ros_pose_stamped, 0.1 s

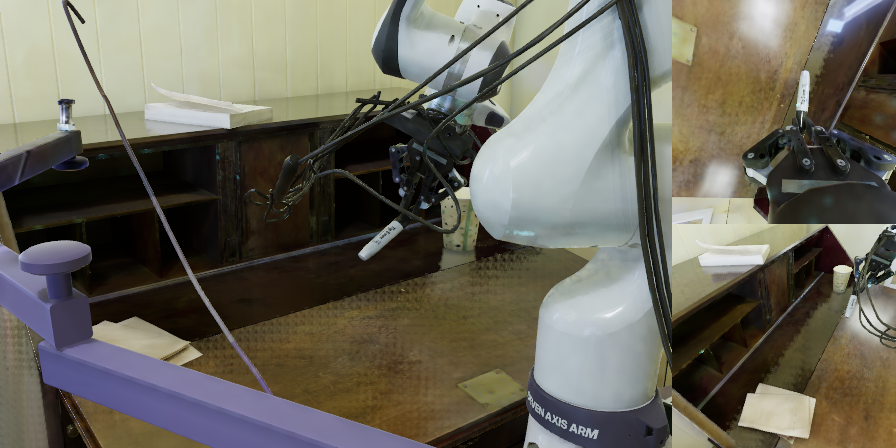R 489 -174 136, 32 11 -94, 87 37 34, 20. Camera -390 557 468, 79 -53 -30, -55 -83 0
pose: {position: {x: 0.4885, y: -0.1736, z: 0.1356}, orientation: {x: 0.546, y: 0.820, z: 0.138, w: 0.105}}
gripper: {position: 0.0202}

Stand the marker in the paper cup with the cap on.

pose: {position: {x: 0.5213, y: -0.2299, z: 0.1756}, orientation: {x: 0.470, y: 0.860, z: 0.088, w: 0.180}}
gripper: {position: 0.0002}
